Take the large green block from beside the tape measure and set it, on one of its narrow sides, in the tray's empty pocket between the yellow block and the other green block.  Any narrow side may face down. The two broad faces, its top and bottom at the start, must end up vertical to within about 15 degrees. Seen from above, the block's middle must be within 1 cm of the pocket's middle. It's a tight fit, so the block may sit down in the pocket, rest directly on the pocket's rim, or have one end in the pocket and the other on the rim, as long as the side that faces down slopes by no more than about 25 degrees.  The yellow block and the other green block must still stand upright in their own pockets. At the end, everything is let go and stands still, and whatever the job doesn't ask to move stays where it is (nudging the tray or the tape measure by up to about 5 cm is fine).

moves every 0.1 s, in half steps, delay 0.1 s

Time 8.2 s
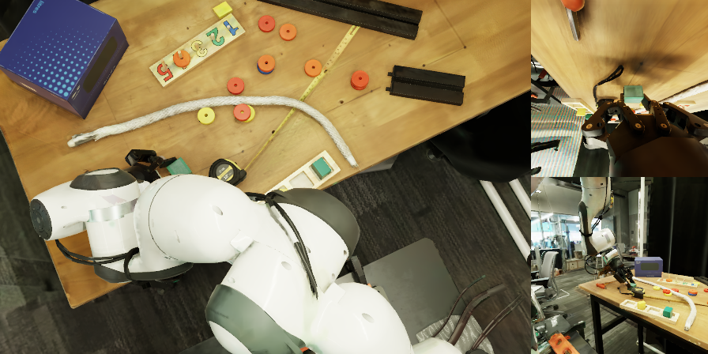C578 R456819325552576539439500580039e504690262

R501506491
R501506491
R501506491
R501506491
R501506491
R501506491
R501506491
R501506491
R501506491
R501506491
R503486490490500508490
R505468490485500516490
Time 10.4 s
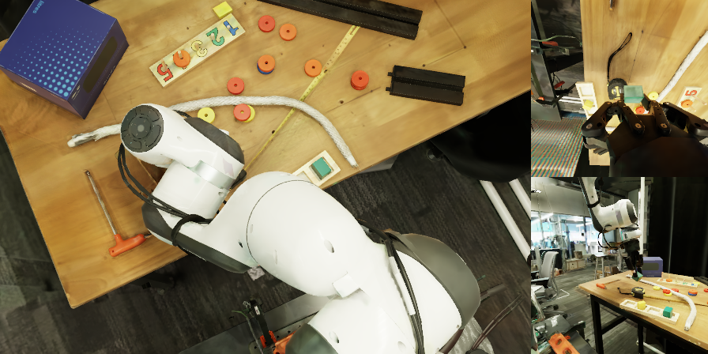C578 R471801325512599510441499581039e529671246

R581472470481494524490
R585474471480494527490
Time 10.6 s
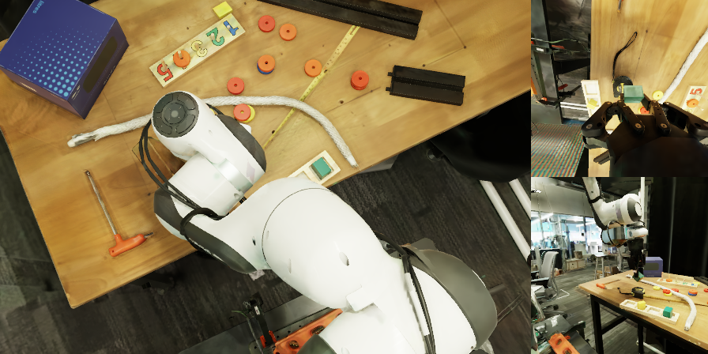C578 R476800325505600505442499581039e532669242

R574478470481494522490
R582482474479494525490
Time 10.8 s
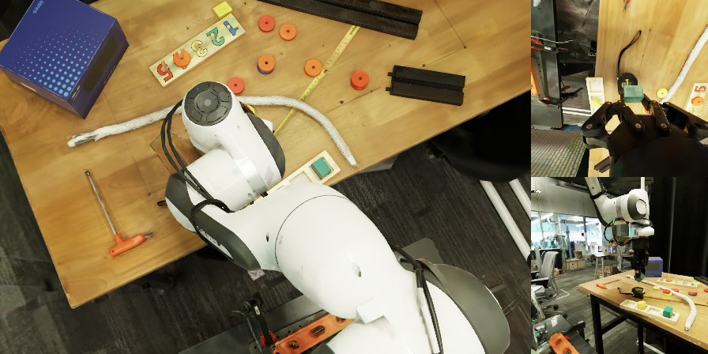C578 R481799324498600500442499581039e533668239

R583488471476494528490
R569490468477494525490
